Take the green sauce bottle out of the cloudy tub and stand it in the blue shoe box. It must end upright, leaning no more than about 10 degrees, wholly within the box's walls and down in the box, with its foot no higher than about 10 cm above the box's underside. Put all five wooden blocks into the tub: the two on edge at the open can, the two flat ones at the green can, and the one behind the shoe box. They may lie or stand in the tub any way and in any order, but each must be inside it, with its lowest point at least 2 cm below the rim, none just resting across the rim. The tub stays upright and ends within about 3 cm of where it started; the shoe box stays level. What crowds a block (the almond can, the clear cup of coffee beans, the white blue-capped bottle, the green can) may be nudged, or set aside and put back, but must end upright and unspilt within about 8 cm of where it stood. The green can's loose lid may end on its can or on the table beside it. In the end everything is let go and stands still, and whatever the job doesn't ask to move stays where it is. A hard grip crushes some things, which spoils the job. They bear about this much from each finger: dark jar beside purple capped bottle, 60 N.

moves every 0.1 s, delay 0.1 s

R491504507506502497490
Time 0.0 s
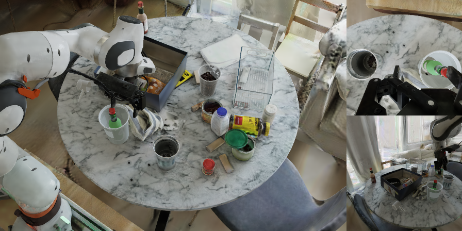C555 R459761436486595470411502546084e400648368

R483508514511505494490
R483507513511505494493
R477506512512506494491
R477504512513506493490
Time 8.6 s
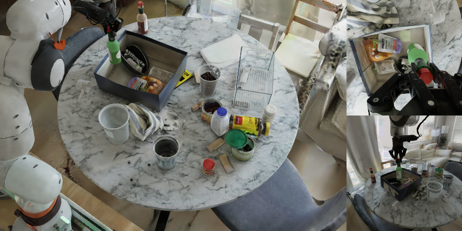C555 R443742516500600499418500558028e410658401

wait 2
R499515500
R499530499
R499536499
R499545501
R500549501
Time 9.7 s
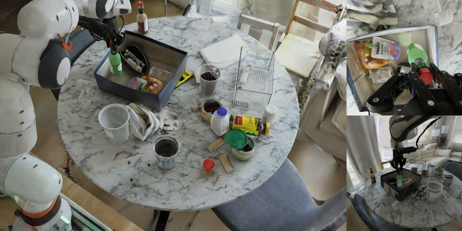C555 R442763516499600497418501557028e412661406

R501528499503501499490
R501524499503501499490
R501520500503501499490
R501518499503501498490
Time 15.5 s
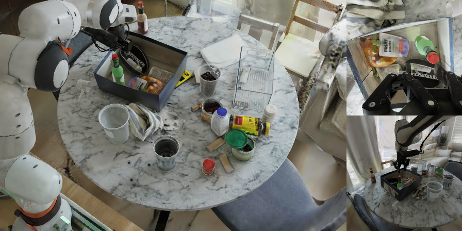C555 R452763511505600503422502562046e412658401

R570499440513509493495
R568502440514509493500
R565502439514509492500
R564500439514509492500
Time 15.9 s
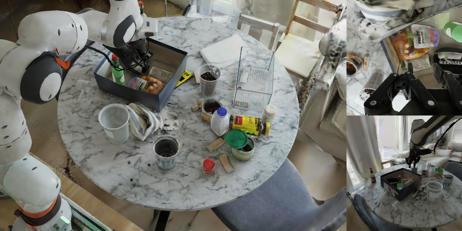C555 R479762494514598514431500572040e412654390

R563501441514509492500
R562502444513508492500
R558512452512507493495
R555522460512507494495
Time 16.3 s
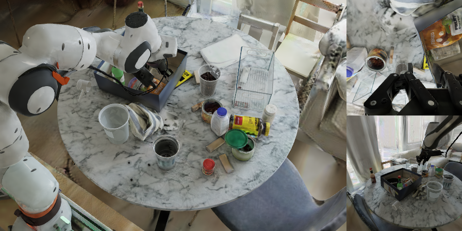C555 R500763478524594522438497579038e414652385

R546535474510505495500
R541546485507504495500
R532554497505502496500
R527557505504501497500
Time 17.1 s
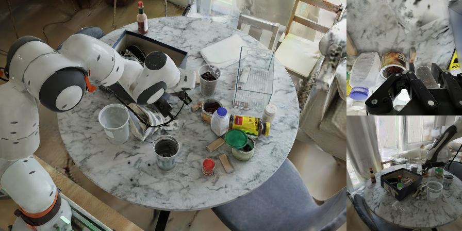C555 R515788472529592528443494582035e428661395

R519539512503500498500
R518534510503500498500
R516527508503500498500
R515522506502500498500
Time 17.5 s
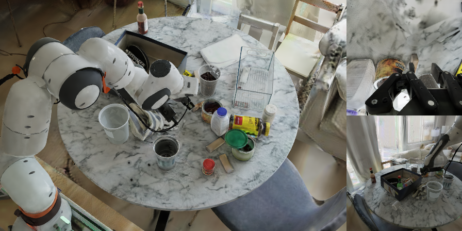C555 R518800476529592528443493582035e435668401

R513514504502500498500
R510507503502500498500
R508502501503500498500
R507500500503500498500
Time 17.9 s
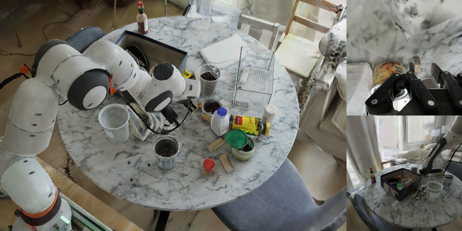C555 R520804477529592527443493582035e438672404

R506499499502500498500
R506500498502500498500
R505500498
R503501498
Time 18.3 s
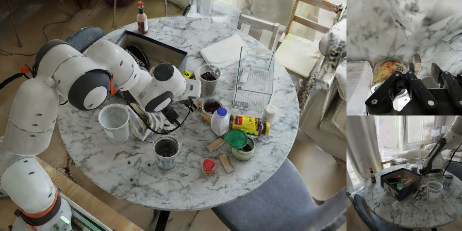C555 R521804477530591529443493582035e438672404

hold
hold
hold
R498499500
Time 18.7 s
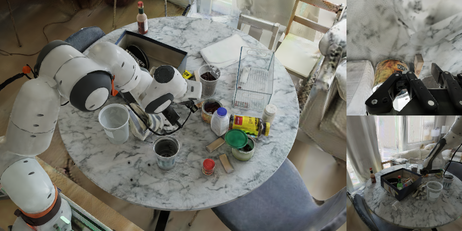C555 R522804477530591529443493582035e439673404

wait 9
R501505501
R503509503
R503510503
R504513504
R506514506
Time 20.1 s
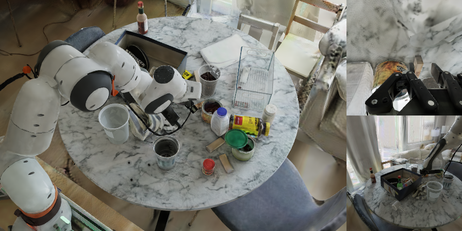C555 R521806477530591529443493582035e439673404

R507514507
R507512507
R508512508
R508512508
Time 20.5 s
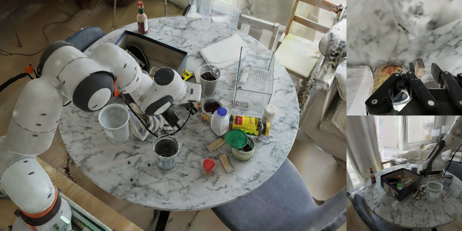C555 R521808477530591529443493582035e440675405

R508513509
R508511508
R507509508
R506507507
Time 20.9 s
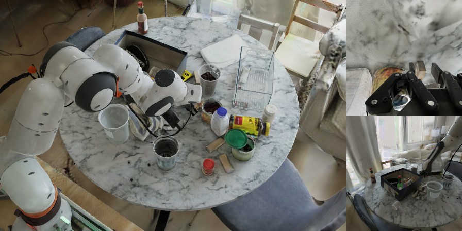C555 R522810477530591529443493582035e441676406

R506505507
R506504507
R506504507
R505504506
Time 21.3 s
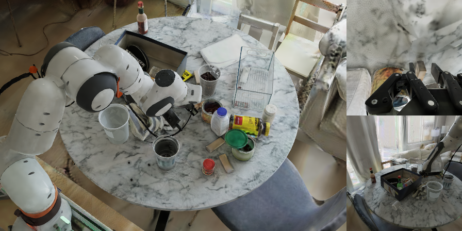C555 R523811478530591529443493582035e442677406

R503504503
R502502502
hold
hold
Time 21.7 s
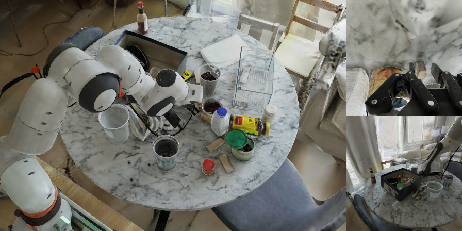C555 R523812479530591529443493582035e442678407

hold
R499499498
R499499498
R499499498
R498499499
R498499499
R498499499
R498499499
R499499498
R499499498
R499499498
R499499498
R499499499
R499499499
hold
R499498499500500499465
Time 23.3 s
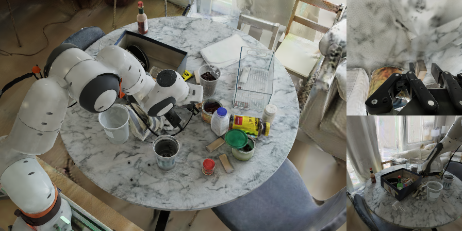C555 R524812479530591529443493582035e443678407

R499499499500500499465
R499499499500500500469
R500500500500500500478
R500500500500500500486
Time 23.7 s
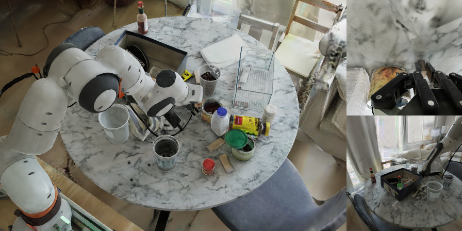C555 R523811479531590530443493582014e442678407

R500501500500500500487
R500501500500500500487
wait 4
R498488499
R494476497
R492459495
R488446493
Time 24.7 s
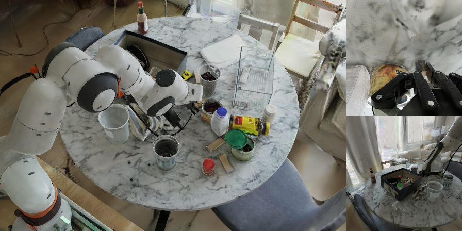C555 R524808479532590531443492582014e440675405

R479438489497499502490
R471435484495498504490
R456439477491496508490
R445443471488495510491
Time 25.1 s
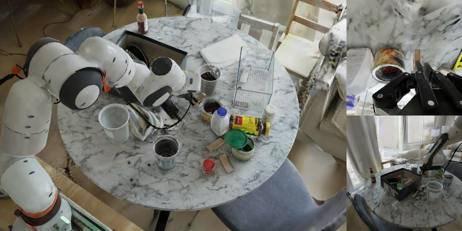C555 R519790478530591530440494580001e431665398

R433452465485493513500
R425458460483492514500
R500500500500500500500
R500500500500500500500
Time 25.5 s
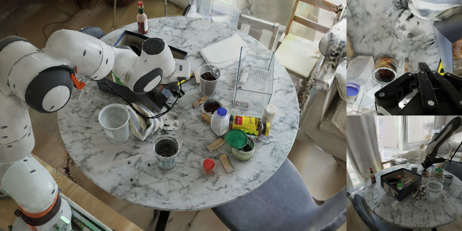C555 R503778472519596521435496576000e420656390

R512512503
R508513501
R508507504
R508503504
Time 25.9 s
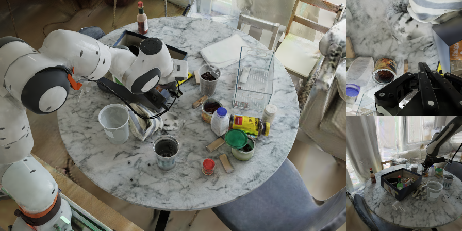C555 R503779471519596521435496576000e419655389

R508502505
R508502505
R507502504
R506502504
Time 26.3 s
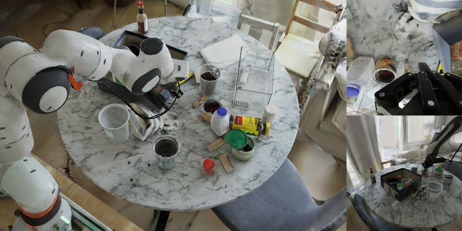C555 R504779471520596521435496576000e420655389

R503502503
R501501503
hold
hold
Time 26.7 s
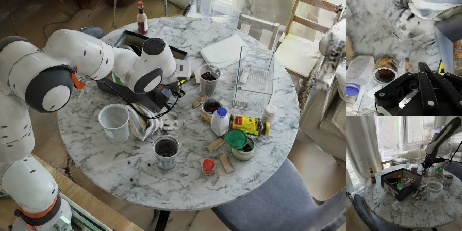C555 R505780472520596521435496576000e420656390

hold
hold
R499499498
R499499498
R507509503502500497514
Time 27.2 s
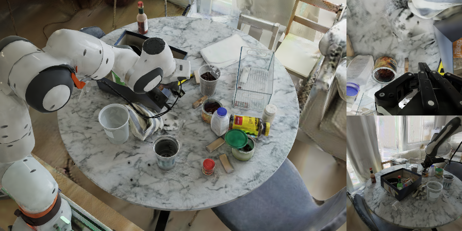C555 R505780472520596521435496576000e421657391

R515519507505500493506
R527536513508500489513
R536552516510500485506
R539558518510500485516
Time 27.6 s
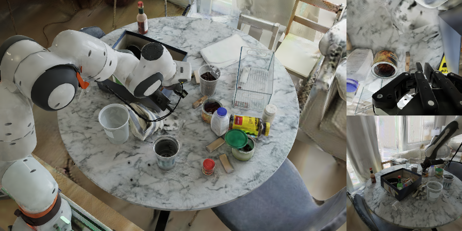C555 R510783475527592527435497576013e424659394

R539559519510500485508
R534549520509500488511
R530539520508500490505
R523528519506500493505
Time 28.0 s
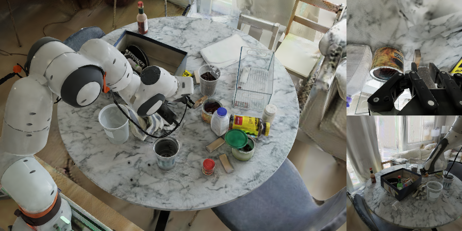C555 R521800479543583535435501576030e435671405

R518521517505500496500
R511512514504500498500
R507505510503500499500
R503501507
